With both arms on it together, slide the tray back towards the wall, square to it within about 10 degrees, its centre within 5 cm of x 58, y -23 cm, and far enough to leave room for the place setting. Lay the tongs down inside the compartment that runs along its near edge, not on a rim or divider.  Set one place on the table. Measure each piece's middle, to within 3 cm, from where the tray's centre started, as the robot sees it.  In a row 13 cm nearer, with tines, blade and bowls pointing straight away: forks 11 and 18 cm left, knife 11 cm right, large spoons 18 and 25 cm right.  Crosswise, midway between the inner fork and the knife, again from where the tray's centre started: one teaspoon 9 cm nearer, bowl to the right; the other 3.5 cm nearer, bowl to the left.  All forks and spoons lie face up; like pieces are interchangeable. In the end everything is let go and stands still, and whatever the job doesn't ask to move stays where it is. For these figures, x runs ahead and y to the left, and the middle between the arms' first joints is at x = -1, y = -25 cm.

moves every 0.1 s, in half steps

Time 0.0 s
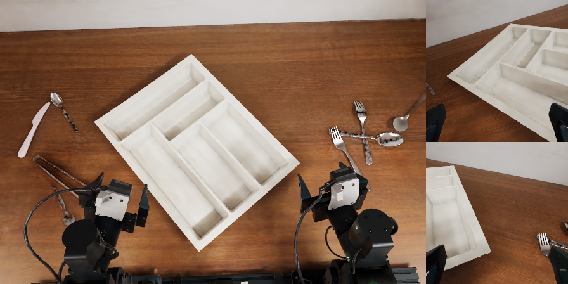C569 R558688305478530593596490526093 L449689300515534593596518478094

R493502498497504500500 L496502514494504499500
R488502495494510499500 L492504528490506500500
R484504493489520499493 L489510546482512500490
R491498495486534499493 L492504556480520501490
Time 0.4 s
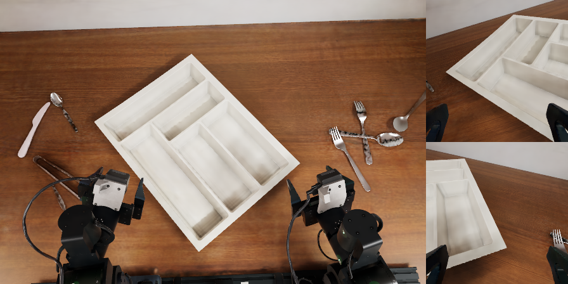C569 R551691302474536589594489532088 L446693306515542589596516476087

R496490495483548501490 L494490565480524501489
R502474499487562503494 L495476569484528503493
R501468502489570506491 L492472574487528503490
R497464503493574511493 L489470577488526505493
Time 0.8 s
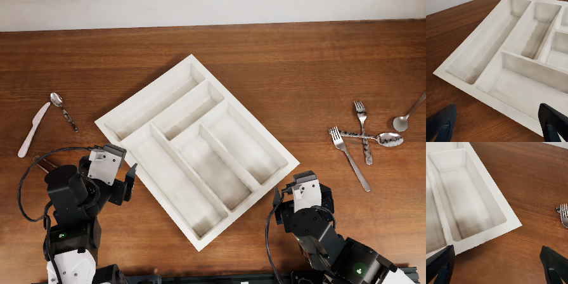C569 R545696298492555583597484520076 L444696316524557578593510464073

R488456505497574518490 L487470581489526506491
R471452506502572527493 L484474581488526507493
R454454504504568533490 L481472581488526507490
R442460502502566537493 L480474582489526509493
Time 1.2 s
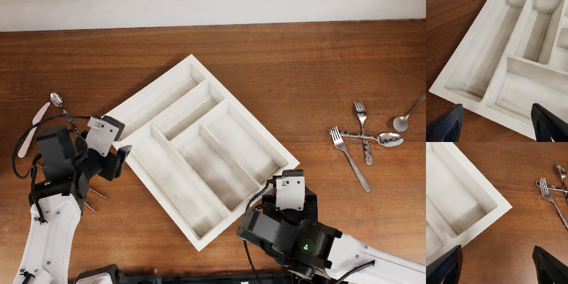C569 R541694296521564574597477493063 L442696327531569565588505453061

R436468498501562538490 L478472583491524508491
R429470496500560541493 L477474584489524509494
R427480490495556541494 L475474586491524510500
R426488486491554539500 L473474587491524510500
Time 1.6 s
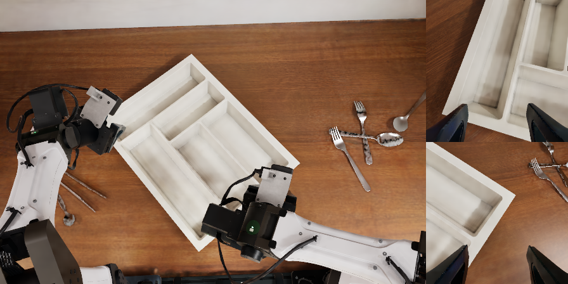C569 R532691295534570563593484467053 L439695339535578552582501442054

R426500483488552539500 L475482586490524513500
R429512481485552536500 L475490586490524513500
R443530482484550534500 L477510576490524516500
R456538485486546530500 L480522563492524515500
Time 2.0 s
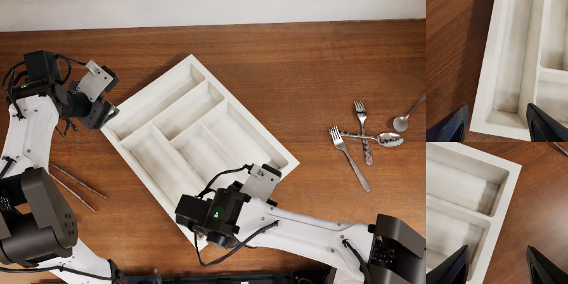C569 R524694292537580548584492447052 L434696350536585539575498434054

R470532489489536525500 L489524546495520512500
R476526496492532522500 L494522534498516510500
R480524501494528521500 L498518525498514510500
R483524504494526518500 L499518521496514508500
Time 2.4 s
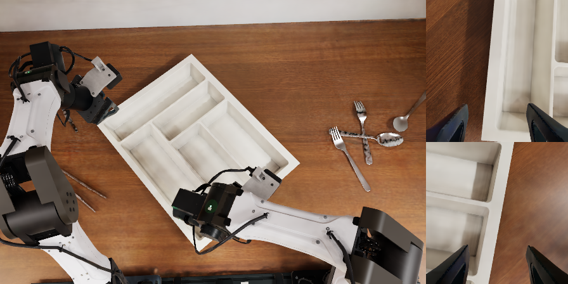C569 R522699291537585537576495435052 L433701353535588532570498429054

R487522503494522515500 L501520517497512505500
R490520503495520512500 L500518516497510505500
R491518502496518511500 L502516514498510504500
R494520502495518509500 L502512514499510506500
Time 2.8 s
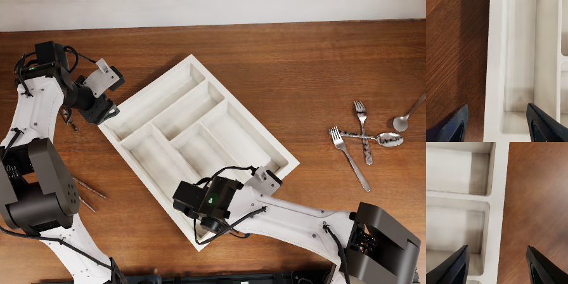C569 R521702291534589531571498429052 L432704354534590528568497426054

R496522501495516509500 L503514513499508506500
R500520500495514507500 L503512513498508504500
R503514500497510503500 L503506513500506503500
R503510500497508500500 L502502514
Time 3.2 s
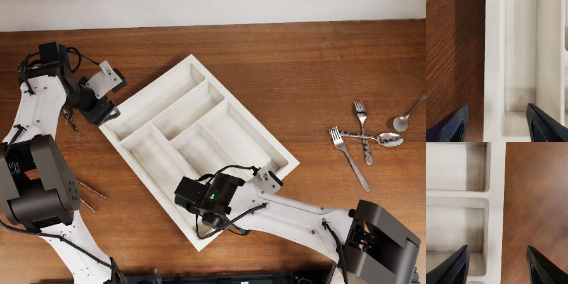C569 R520704291532591528567499426052 L433706353533591525566497425054

R501508502500506500500 L502498514
R501508502 L504498515
R503506503 L504496515
R503504503 L503498510
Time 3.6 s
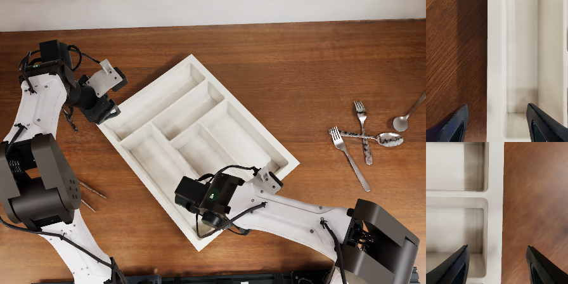C569 R520704291533591527566499425052 L433706355533591526565498424054

L502500506
hold
hold
hold
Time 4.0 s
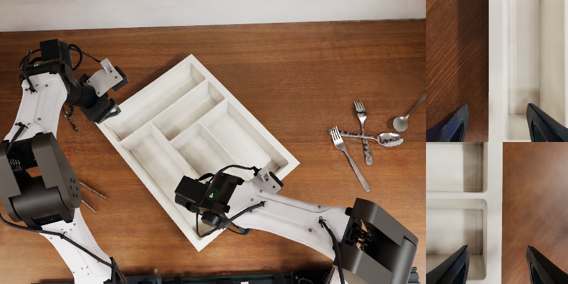C569 R520704291533591527565499424052 L433706355533591526565499424054

hold
R498512501 L500510500
R497524503 L500522500
R501530502 L500532500
R504530502 L502540496
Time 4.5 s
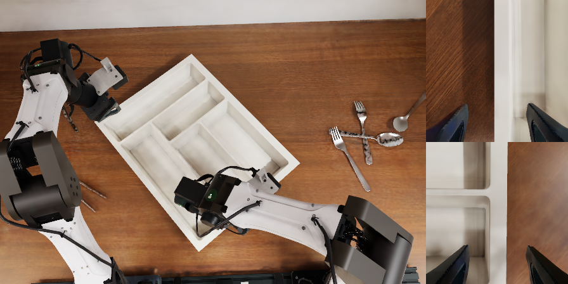C569 R519708291532591527565500424052 L432707357532590528565501424054

R503526500 L504544486
R503522500 L505546481493500498500
R503520500 L505542481493500498500
R503518500 L504540483493500498500
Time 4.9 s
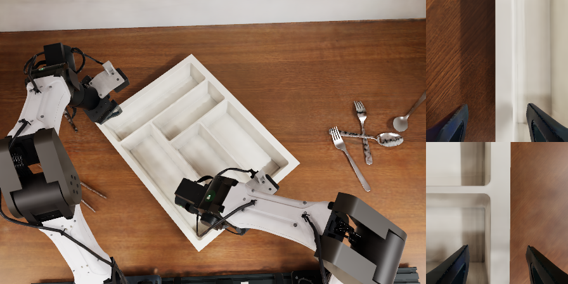C569 R519712292532591527565500424052 L432711357532590528565501424054

R503518500 L504538483493500498500
R503518500 L504538483493500498500
R503514500 L505536481495500497500
R506508501 L505530481
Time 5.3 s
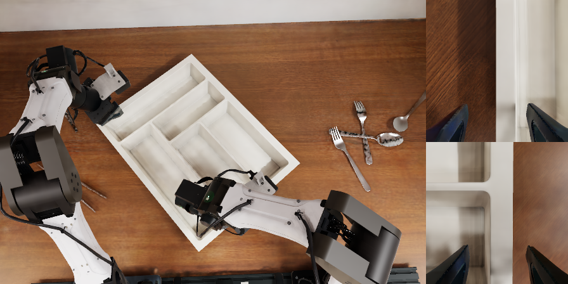C569 R519715292532591527565499424052 L432714357532590528565501424054

R504502499 L505524481
R504500499 L504520483
L504520483
L504518483
L504520483
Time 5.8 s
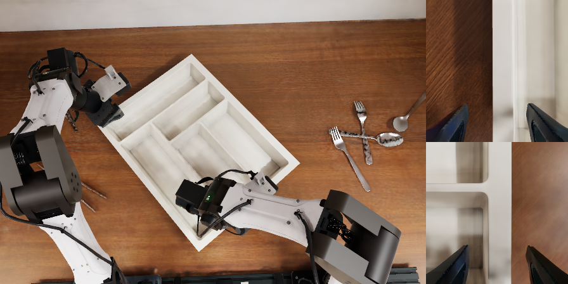C569 R520715292533591527564499424052 L433715356532591527564500424054

L504514486
L502508493
hold
hold
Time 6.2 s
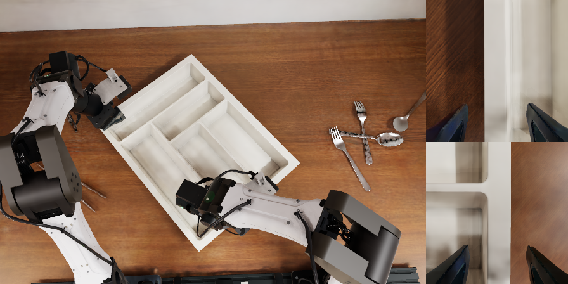C569 R520715292533591526565499424052 L433716355533591526564498423054

hold
hold
hold
R498500501500500500460 L500500500500500500460
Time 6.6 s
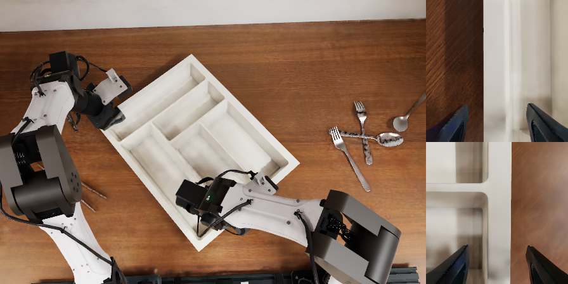C569 R520715292533591526565499424042 L433716355534591526564498423043

R498498501500500500460 L500500500498500501460
R498498501500500500482 L500500500498500501481
R498500501500500500492 L499500498500498500494
R498500501500500500492 L499500498498498501494
R498500501500500500492 L499500498498500501494
R503492513497496503490 L497492500497496503504
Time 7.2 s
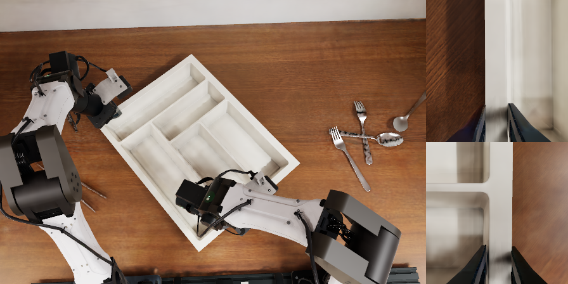C569 R520715292533591527565499424021 L433716355533591526564498424020

R508486522495494504490 L494486499494492505500
R518486540495488504490 L493486504497488505500
R523488553495482504490 L492486506498484504500
R531492565497478503490 L492486509499482506500
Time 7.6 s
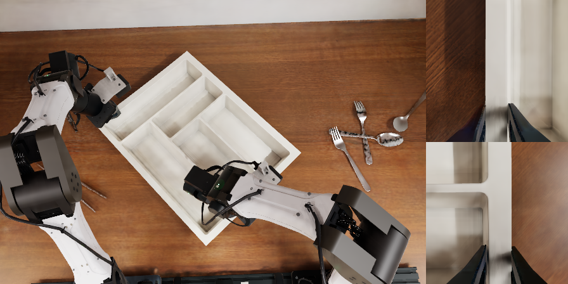C569 R523714298531591526569498427021 L432717355531591526570496429020

R534492573498474501490 L492486509501480504500
R534492576498472501490 L494486505501478504500
R535490577499470498490 L497486503501478504500
R535488577499470498490 L500486500501478504500
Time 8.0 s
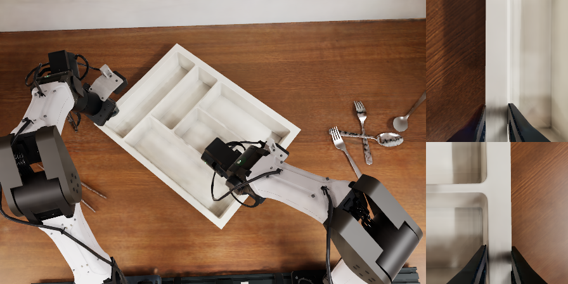C569 R528715311526592529577498436021 L431716357528591529578495438020

R533488577499470498490 L502486499501478504500
R531488578499470498490 L504486499501478507500
R528486581500470497490 L503486497501476507500
R526488585500470497490 L502486499501476507500
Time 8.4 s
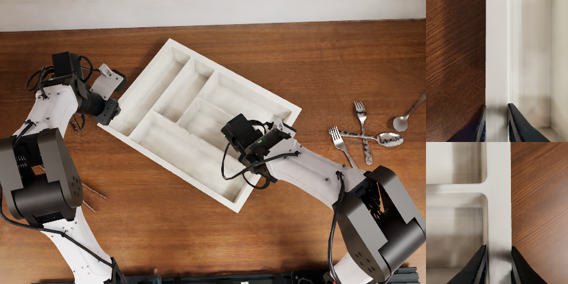C569 R534715322522592532584499445021 L432717357526591532585494448020

R522490589500468497490 L502486499501476507500
R518490591500468497490 L503486500501476507500
R518488591500468497490 L504486499502476509500
R516488591502468499490 L507486499502476509500
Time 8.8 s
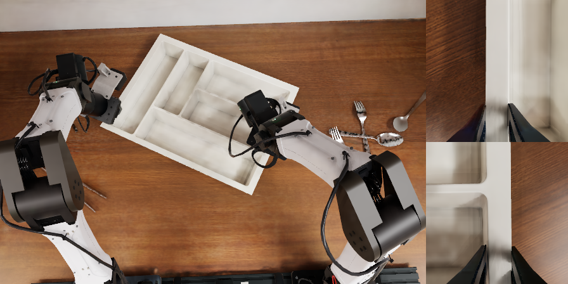C569 R538715336517593533590499456021 L433717357522591534591494459020

R516488591502468499490 L510486500502476509500
R513488593502468499490 L511486501500476510500
R510488596502468499490 L511486501500476510500
R507488596503468500490 L511486501500474510500
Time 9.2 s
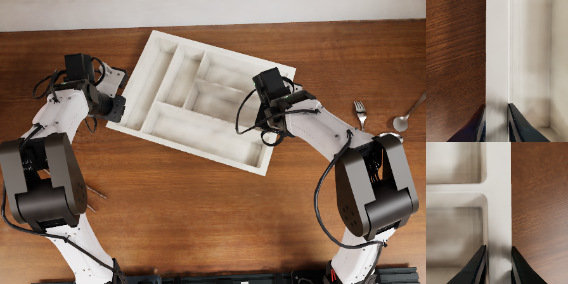C569 R542715347513593534594499466021 L435717357518592536595494469020

R505488594504468499490 L513486500502476509500
R503486594504468499490 L516486500502476509500
R501486595504468499490 L517486499502474509500
R501486595504468499490 L520486499502474509500
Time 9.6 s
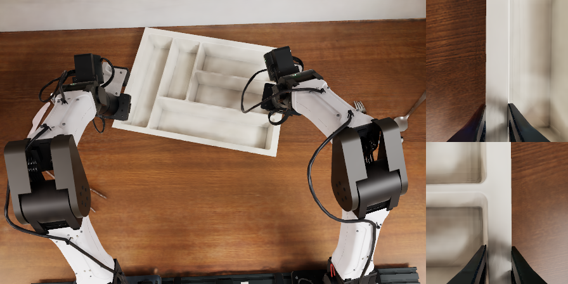C569 R545715363508593535598499480021 L437717358512592538598494483020

R501486595504468499490 L521486501500474510500
R499486592504470499490 L521486501502476509500
R495486585506472501490 L517486502502478509500
R491486567506476501490 L514486501502482509500
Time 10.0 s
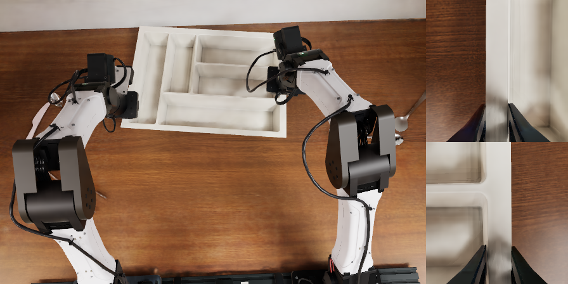C569 R548715376504593536600499492021 L441717358508592538600494494020

R489488556506480501490 L511486501502486509500
R487486550506482501490 L510486502502488509500
R484486537506484501490 L504486502503492510500
R486490533506486501490 L504488505503492510500
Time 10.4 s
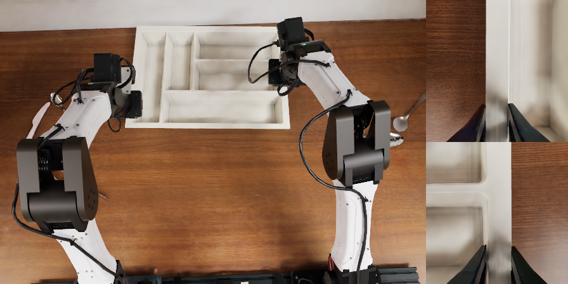C569 R548715381502593536600499497021 L443717358506592538600494500020

R486490533506486501490 L504490505505494509500
R486492533507486502490 L504492505505494509500
R485492528507488502490 L503492503505494509500
R486496527507488502490 L504494505505494509500
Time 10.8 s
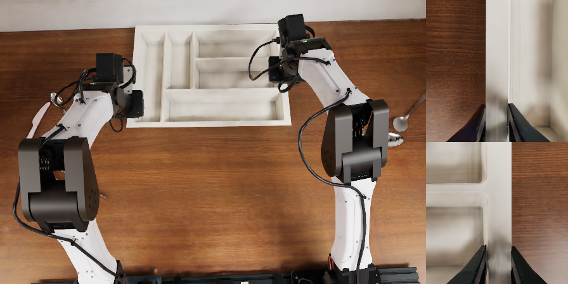C569 R548715384500593536600500500021 L443717358504592538600494502020

R486498530507488502490 L505496503506494511500
R487500531507488502490 L507498505506494511500
R486500527506490501490 L504500502505494509500
R487500521506492501490 L504500502502496509500
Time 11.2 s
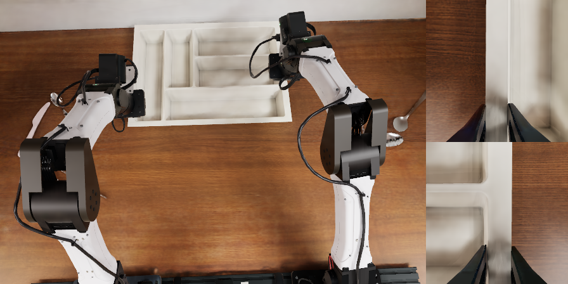C569 R548715386499593538600500502021 L444717359503592540600495504020

R487500516504492499490 L503498500502498509500
R487500513503494500490 L503498500502498509500
R487500513503494500490 L503498500502498509500
R487500513503494500490 L503498500502498509500
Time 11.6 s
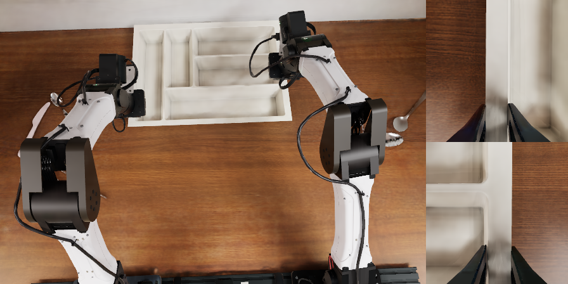C569 R548715387499592538600500503021 L444717359503592540600495504020

R488500510503494500490 L503498500502498509500
R489500506 L503498500502500509500
R490502503 L503500497501500507500
R491502502 L502498499501500507500
R491500502 L503498497501500507500
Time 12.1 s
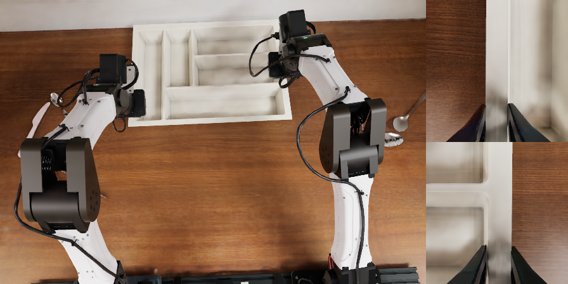C569 R548715388498592539600500504021 L444717359502592540600495505020

R491500502503498500529 L504498499501500507531
R491502502502498499529 L503498500501500507531
R496504493497500500518 L498496501502500506517
R509504492496504501500 L491496502
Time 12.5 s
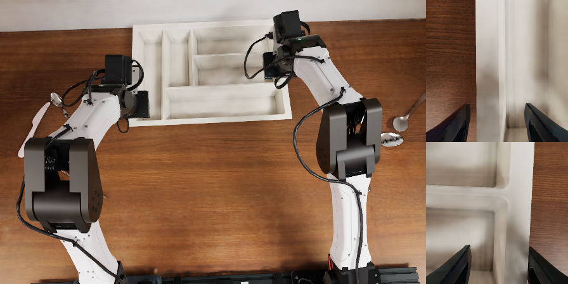C569 R545715389497591540600499508049 L445717358500592540600498504050

R516500494497506503500 L491496502
R513498497498506501500 L493494504
R512454498500506503500 L495448504
R509408498 L498404501
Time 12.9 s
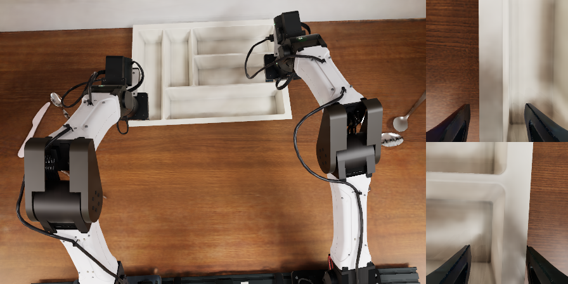C569 R546715386498593536600499508049 L445718355499594535600500504050

R521386506503496503500 L490400498509496498500
R535386510505486503500 L482400507522494498500
R557424497498476501505 L477428488517488499500
R569452489497466500505 L469460466509482498500
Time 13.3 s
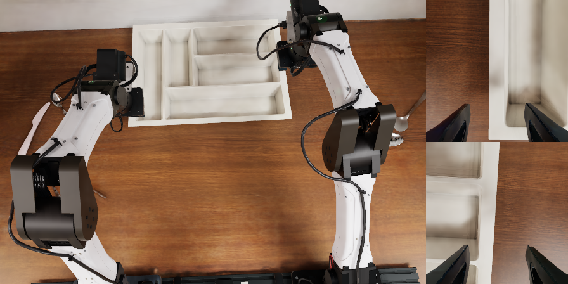C569 R554702385498595532599498512053 L444707353498592539600499506050

R571470485496460501506 L465480454504476499500
R566474479494456499500 L465478454504474499500
R563470482496454501505 L464472457507472499500
R563470485497452500500 L463472458507472499500
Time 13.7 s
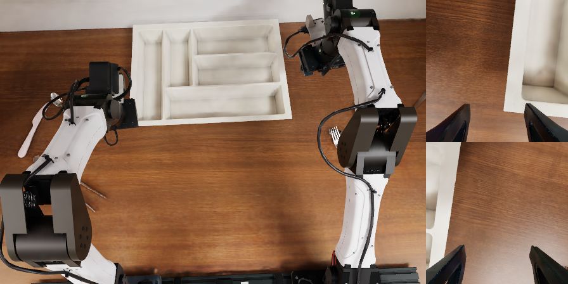C569 R568700381496597524596497529059 L439706344494592538599500517050

R564476486499452498505 L464474457507470499500
R564492483496452498500 L464476457507470499500
R564502480495452497505 L464476457507470499505
R566502482496452495500 L463478455507472499505
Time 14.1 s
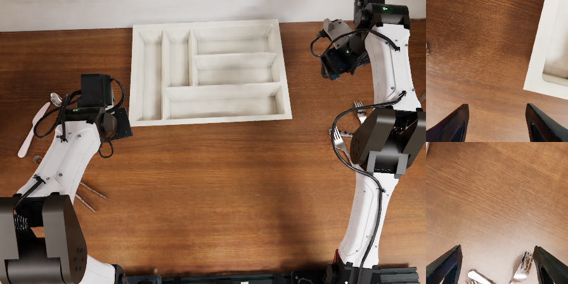C569 R581699377494598518588496547066 L435705336489592538596500529053

R567498481499454493500 L463478455507472499500
R568496482502454493500 L465480454506472501500
R570496478500454490506 L465480454504472499500
R572496474498454488506 L465482451504470499500
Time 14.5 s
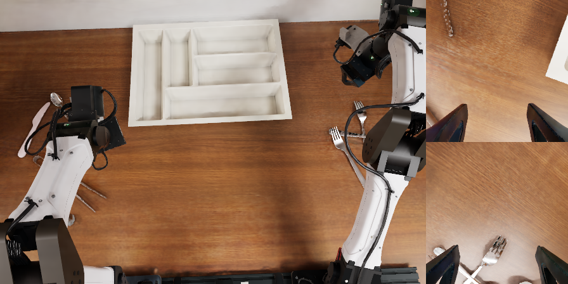C569 R594699374496599516577493563071 L430703329484591537592500540054

R572496474497454487506 L465484448503470500500
R575494474497456484500 L467484447503472500500
R579494476499456483500 L465484448503472500500
R582494476497456481500 L465486448504472499500
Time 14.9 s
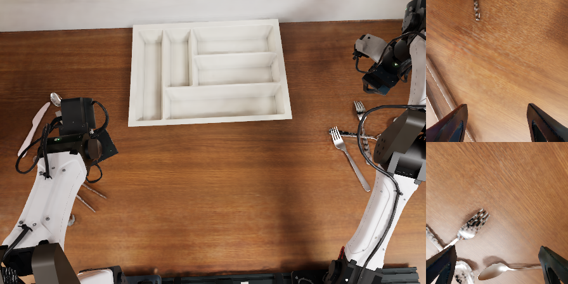C569 R606699369500599514563490577075 L426702321479591535586500551054

R582494474496458480500 L465486448504472499500
R582494474496458480500 L467488447503472500500
R580496475495458481500 L468488449503472500500
R582496476495458481500 L468488449503472500500
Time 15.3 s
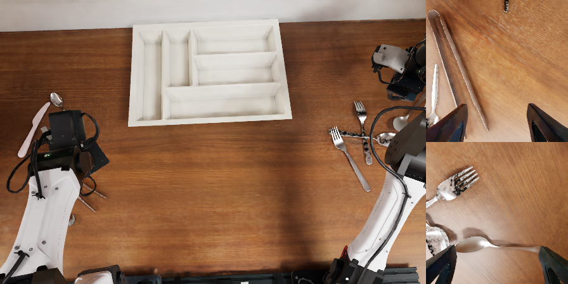C569 R619698365506599512547486587075 L422701313475591533579500562054

R583498478496458480500 L467490447503472500500
R583502475493458479500 L469494447503472500500
R575516477492458481500 L473506452503474500500
R562526477492462484500 L478514461500476500500
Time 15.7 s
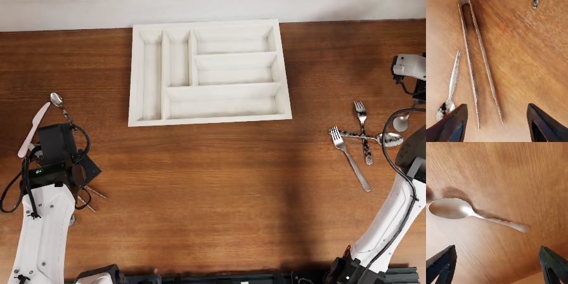C569 R633699362515598514529483594075 L418702305471591529571500571054

R545534479490468488500 L480516470500480500500
R522532479489474493500 L485516482503482500500
R511524488493478495500 L488518489504482502500
R501522492495482497500 L492518494504482502500
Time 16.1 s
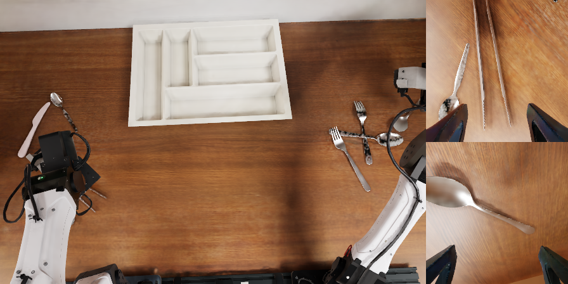C569 R637705360517598511517486598075 L416706302469591527565500576054

R499516493495484497500 L493518495503484500500
R499510493495488497500 L495518497502486499500
R499506496494488499500 L497520497500488500500
R498512494493490501500 L497520497500488500500
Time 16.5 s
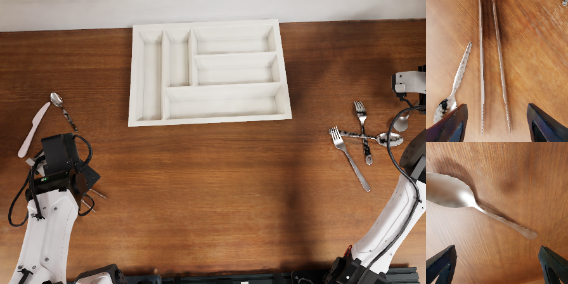C569 R637707360517598510511488599075 L416708302467590527561499580054

R497516497493490501500 L496520495500488500500
R499516498493492501500 L499518496499490498500
R500510500496494501500 L500512497497492500500
L502506499
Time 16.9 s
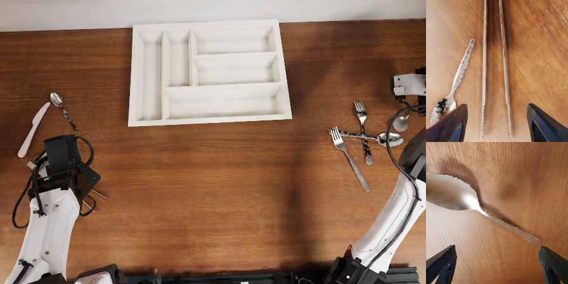C569 R637710360516598508508491599075 L415711301466591525557499582054

hold
hold
hold
hold
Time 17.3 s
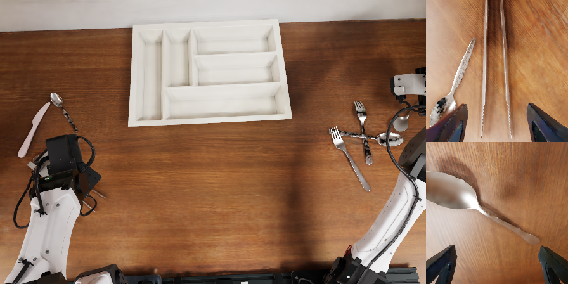C569 R638709360517598508508491599075 L415711301465591524557499582054

hold
hold
hold
hold
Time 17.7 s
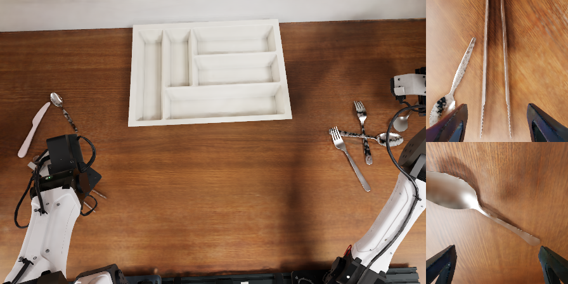C569 R638709360517598508507491599075 L415711301465591524556500583054

hold
R503516503 L493516504
R507534505 L485534507
R508550504 L481548505
R507558499497498503500 L482554497
